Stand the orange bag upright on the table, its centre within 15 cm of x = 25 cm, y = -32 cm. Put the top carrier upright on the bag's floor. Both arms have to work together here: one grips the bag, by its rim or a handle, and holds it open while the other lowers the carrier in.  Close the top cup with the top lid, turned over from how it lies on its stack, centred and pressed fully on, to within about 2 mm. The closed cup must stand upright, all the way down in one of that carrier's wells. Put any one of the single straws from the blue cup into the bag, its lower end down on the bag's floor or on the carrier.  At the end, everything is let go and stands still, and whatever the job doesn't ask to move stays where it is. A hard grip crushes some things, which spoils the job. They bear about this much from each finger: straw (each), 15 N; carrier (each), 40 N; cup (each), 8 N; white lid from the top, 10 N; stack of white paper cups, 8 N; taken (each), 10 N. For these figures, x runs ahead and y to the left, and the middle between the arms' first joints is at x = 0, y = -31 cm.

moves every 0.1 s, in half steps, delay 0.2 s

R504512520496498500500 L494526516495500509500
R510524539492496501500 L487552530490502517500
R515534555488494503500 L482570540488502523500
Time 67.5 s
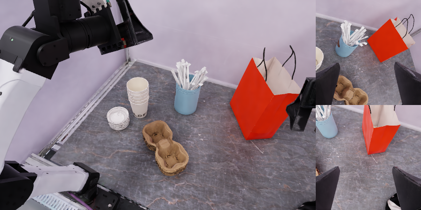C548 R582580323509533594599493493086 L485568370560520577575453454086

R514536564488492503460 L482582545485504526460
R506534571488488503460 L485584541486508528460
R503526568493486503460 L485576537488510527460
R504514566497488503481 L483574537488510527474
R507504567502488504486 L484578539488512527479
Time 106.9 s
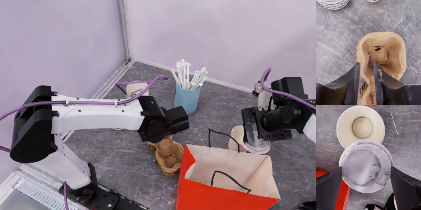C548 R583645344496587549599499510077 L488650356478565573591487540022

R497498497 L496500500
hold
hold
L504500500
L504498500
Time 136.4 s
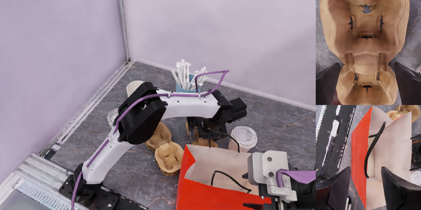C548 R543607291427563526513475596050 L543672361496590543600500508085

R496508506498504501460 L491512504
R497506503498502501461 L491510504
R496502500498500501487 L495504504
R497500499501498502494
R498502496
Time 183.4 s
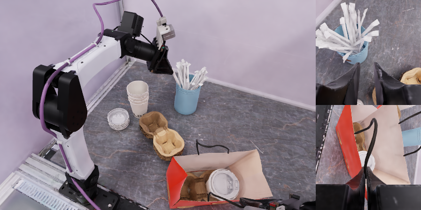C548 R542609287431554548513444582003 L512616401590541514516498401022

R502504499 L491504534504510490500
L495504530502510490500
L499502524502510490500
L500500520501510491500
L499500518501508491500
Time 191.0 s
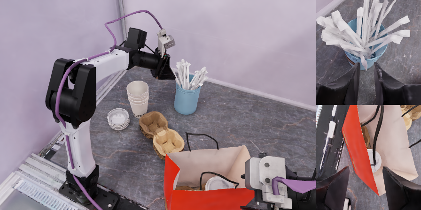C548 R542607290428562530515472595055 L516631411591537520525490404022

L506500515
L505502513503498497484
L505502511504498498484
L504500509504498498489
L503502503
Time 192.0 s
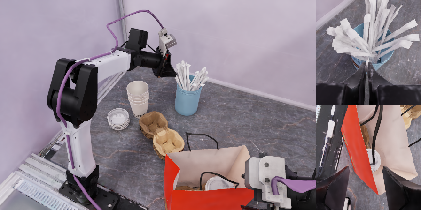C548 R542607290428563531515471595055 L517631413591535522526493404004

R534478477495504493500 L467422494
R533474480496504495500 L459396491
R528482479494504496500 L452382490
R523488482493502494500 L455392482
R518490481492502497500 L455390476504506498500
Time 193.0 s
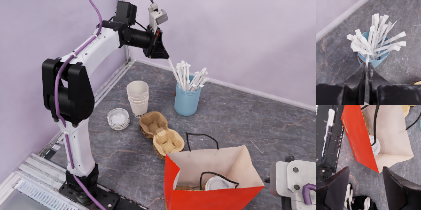C548 R551601286434567534518470594055 L508609415590535524528492404004

R506484493 L471446473497506499500
R501492493 L476468475492508501500
R499498494 L479476476489508500500
R498498494 L479464481494506501500
R498496494 L477462477497506499500
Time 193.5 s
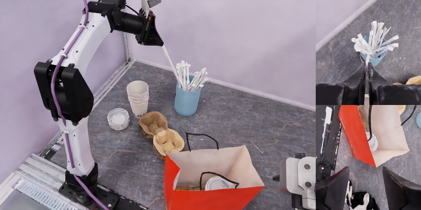C548 R553599286436568536520469593055 L503596414590535525528494404004

R498496494 L480464474497506499500
R496496495 L484468477499506498500
R497498497 L484472478497506497500
R497498497 L485474480497506497500
L485470480498506496500
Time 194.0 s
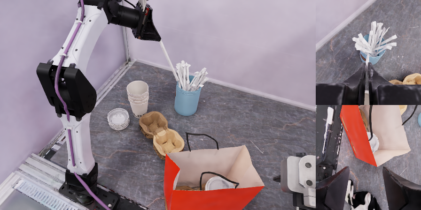C548 R553598286435568535520471594055 L500591414590536524528493404004

L488474481499506498500
L489480479499506498500
L491484480499506498500
L491488480499506498500
L492488482499506498500
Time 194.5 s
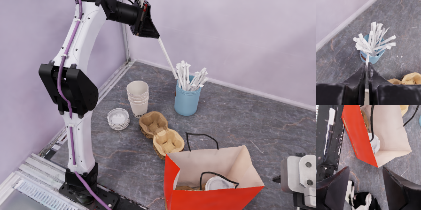C548 R553598285434567534520472594055 L499589414590536524528493404004

L493486483501506497500
L494486485501506497500
L497490488
L499494492
hold
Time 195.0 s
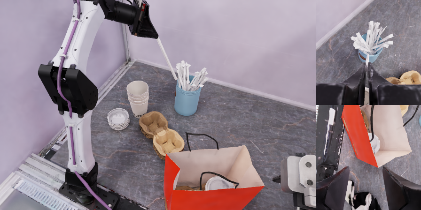C548 R553598285434567534520472594055 L498588412591536522527492404004

hold
hold
L502502504
L502502504
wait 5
L464476487512498493500
L431450471525498487500
L436438440527498486500
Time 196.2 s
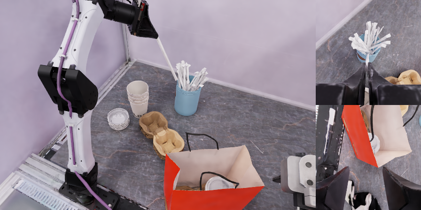C548 R553598285434567534520472594055 L498588411591535521525492403004

L462408412535500485500
L501402391536504487500
L528420388526506489500
L536442400516502491500
L540462411506500493500
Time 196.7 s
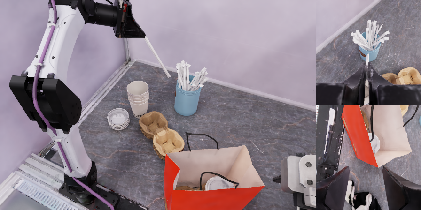C548 R553598285434567534520472594055 L488581401592528528529500404004

L529478440500496496500
L523478442501492497500
L524478440501488497500
L529480425501488497500
L522476439503488497500
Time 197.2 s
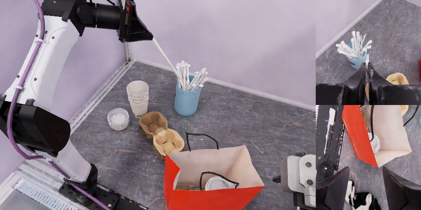C548 R553598285434567534520472594055 L495574386594522526526503403004

L516470441506486498500
L517474443503484497500
L525482435499484498500
L518488449499486498500
L514480451501484497500
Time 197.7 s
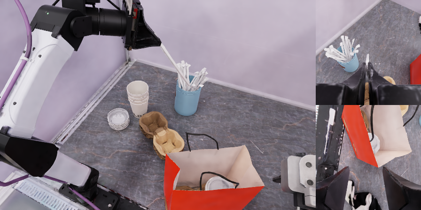C548 R553598285434567534520472594055 L502570371594521526526503403004

L516482450501482497500
L524482438499482498500
L515486454499484498500
L508482457500478496500
L509482459500476496500
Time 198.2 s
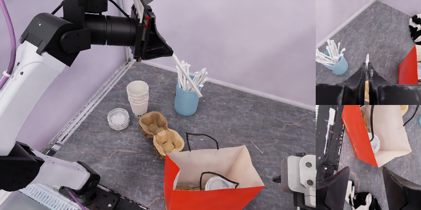C548 R553598285434567534520472594055 L509567356595520525524503403004

L518480440498478496500
L509482459500480496500
L501480467500476496500
L501474467500474496500
L509468444502478495500
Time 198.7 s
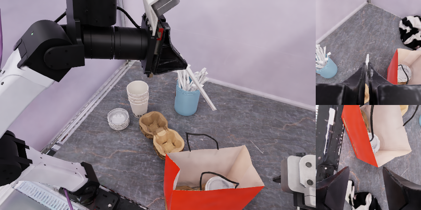C548 R553598285435568534520472594055 L515565342595520525525503403004

L501466461501478493500
L499472472501478493500
L504482474500478496500
L512480451500486496500
L508480462500488496500
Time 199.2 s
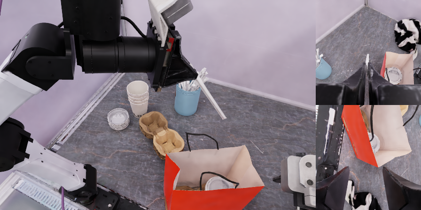C548 R553598285435568534520472594055 L519562329595518526526504403004

L504482468498494496500
L501486462498502496500
L504486444498512494500
L507502430497522503500
L508514431495524513500
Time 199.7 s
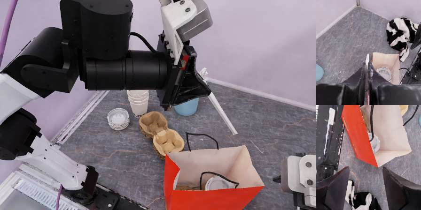C548 R553598285435568534520472594055 L523561316596519520519505402004

L510542457495516528500
L508566473493510540500
L505588491492502549500
L504598498493500551500
L503598507493496551500
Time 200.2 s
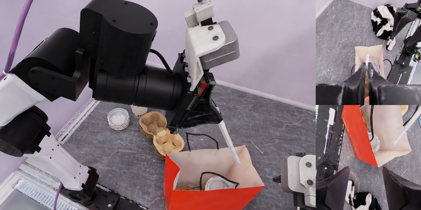C548 R553598285435568534520472594055 L528568306595532506505504400004

L504596509493496551500
L499562507495496535500
L503560507496496532500
L503562507496496532500
L504550509496496526500
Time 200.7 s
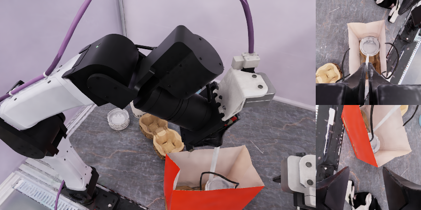C548 R553598285435567534520472594055 L532586306580560505504503400004

L515560509496496528500
L519566509497496529500
L517554508499496522500
L519560509499496524500
L519564509499496524500
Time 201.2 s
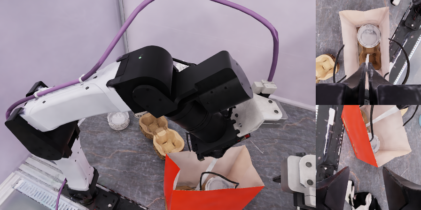C548 R553598285435567534520472594055 L536599306567574503503501400004

L515554509499496522500
L517566510499496524500
L515570509500496522500
L508548508500496515500
L506550508501496513500
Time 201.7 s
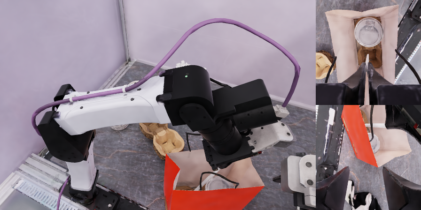C548 R553598285435567534520472594055 L541612306554584502503500400004

L508552508501496513500
L510552509501496513500
L512550508502496510500
L512544508501496508500
L508536508502496506500
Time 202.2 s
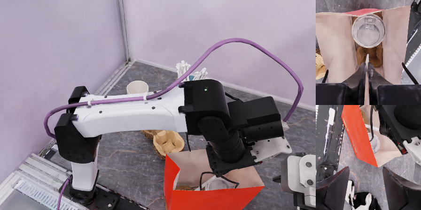C548 R553598285435567534520472594055 L542621306546589501503499400004

L506524508
L506522508
L504522509
L506524508503496503500
L506524508
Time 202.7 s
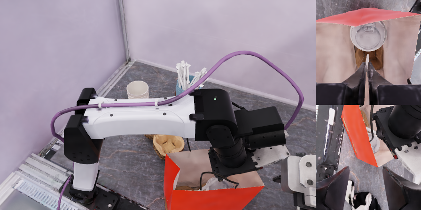C548 R553598285435567534520472594055 L544627306543590501503499400004

L506522508
L504520509502496504500
L501516508
L499510509
L499506509
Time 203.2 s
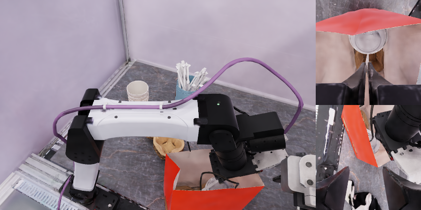C548 R553598285435567534520472594055 L544630306542591501503499400004

L499502509
L499502509504496498519
L499502509504496498519
L499502507504498498515
L498500505
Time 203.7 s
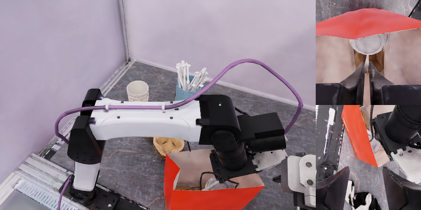C548 R553598285435567534520472594055 L545630306541591500504499400007

L498496505
L498494505
L497492503
L499492503
L498492501
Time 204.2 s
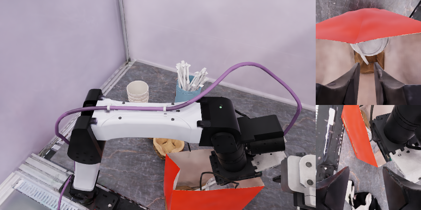C548 R553598285435567534520472594055 L545632307541591501504499400022

L498492501
L497492499
L497492499
L497494499
hold
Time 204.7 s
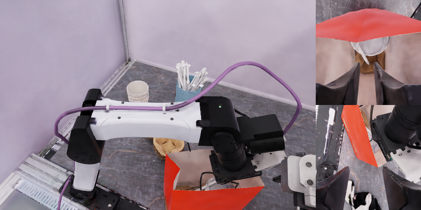C548 R553598285435567534520472594055 L545631307541591502505500400022

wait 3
L496480502499500498500
L494458502500500496500
L491436504501500493500
L489416505502500488500
L484412504501500487500
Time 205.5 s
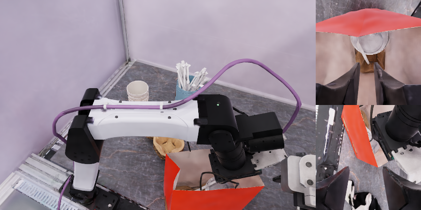C548 R553598285435567534520472594055 L544629307543590502505500400022

L478416505502500488500
L476406506503500481500
L478396505502500475500
L477388503504500468500
L478380500504502464500
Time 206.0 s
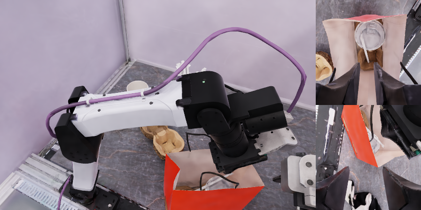C548 R553598285435567534520472594055 L544614308552585502505500400022

L487414499504502474500
L493448499504502483500
L499482498
L503502497
L505502496
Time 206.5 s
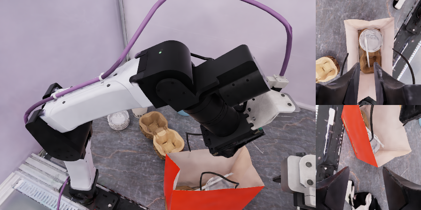C548 R553598285435567534520472594055 L540597309567574504506500400022

L504502494
L505502496
L505502496
L504502498
L504502500
L504502498
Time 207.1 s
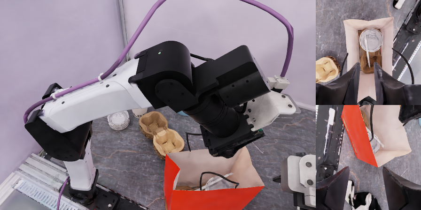C548 R553598285435567534520472594055 L540597308567574504505500400022

L504502498
hold
hold
hold
hold
hold
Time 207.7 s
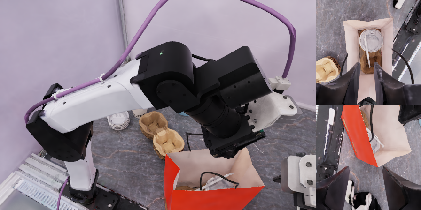C548 R553598285435567534520472594055 L541597308567574504505501400022

hold
L495474509501492487500
L489448515504486472500
L475424532504474464500
L461406547504464457500
L449400563500454459500
L444412574499448466500
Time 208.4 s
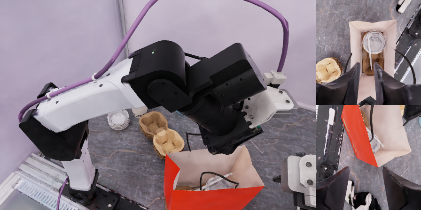C548 R553598285435567534520472594055 L539593310571570509510503401022

L443446581496444476500
L442468588495440483500
L433496587495438487500
L426516586494438492500
L441522562496454495500
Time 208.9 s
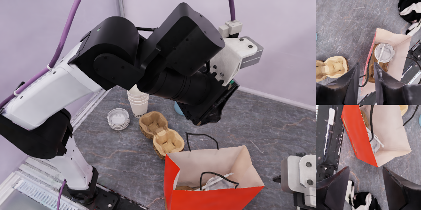C548 R553598285435567534520472594055 L529580322577556531537500407022

L450526560495454493500
L454534561495454493500
L460536554494458496500
L458536559495456493500
L458536559496456491500
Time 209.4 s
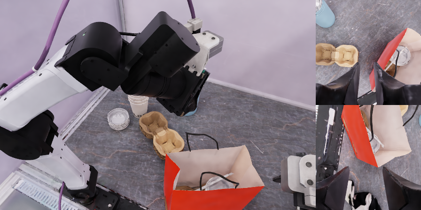C548 R553598285435567534520472594055 L518586332565558549561499421022

L458540555497458493500
L456542556497456493500
L458544555498456490500
L461544551499458492500
L460550554499456492500
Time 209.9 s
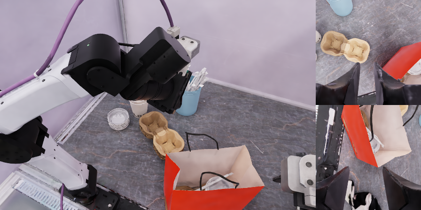C548 R553598285435567534520472594055 L510595341552560561577498436022

L462552553499454492500
L465550550499458492500
L462556549499456492500
L462558549501454491500
L464552543502458490500
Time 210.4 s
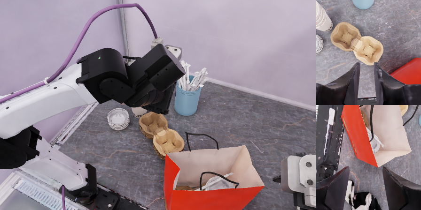C548 R553598285435567534520472594055 L503606349536562570590498456022

L464558543502456490500
L464562543502454490500
L465556541502456490500
L465562541503454492500
L467568540505454491500
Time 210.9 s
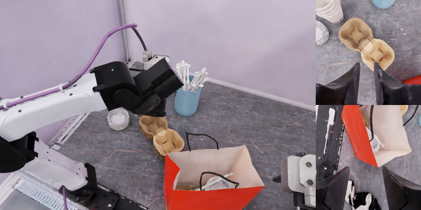C548 R553598285435567534520472594055 L497617355519564575597497477022

L470568537504458494500
L467578536505454496500
L468580537504452494500
L469576535505456496500
L467580534505454496500
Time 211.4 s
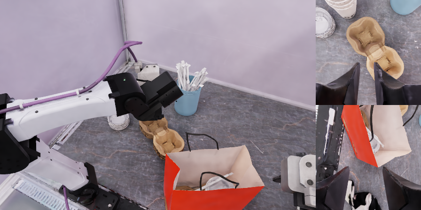C548 R553598285435567534520472594055 L492629359504564577600495500022

L468576533505456496500
L468572531507458495500
L471554523506466498500
L472544521506472498500
L473538518506474499500
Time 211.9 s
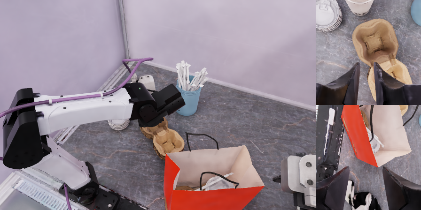C548 R553598285435567534520472594055 L489643364487565575597494522022

L470542517505474502500
L469542515504476505500
L471536513504480505500
L470532511505482502500
L469528509504482505500
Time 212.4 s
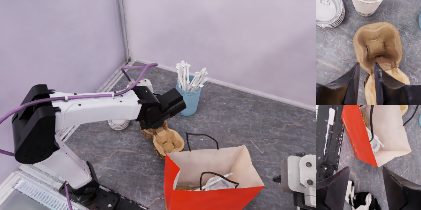C548 R553598285435567534520472594055 L488649366480565573594492533022

L469530509504484505500
L469530509502484506500
L469524509502486506500
L472518505503488507500
L473516503503492507500
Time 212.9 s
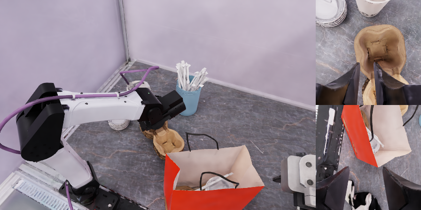C548 R553598285435567534520472594055 L488652367476565572592490539022

L475514502503492507500
L475512502503494507500
L472512501503494507500
L476510499503494507500
L483506501502496506500
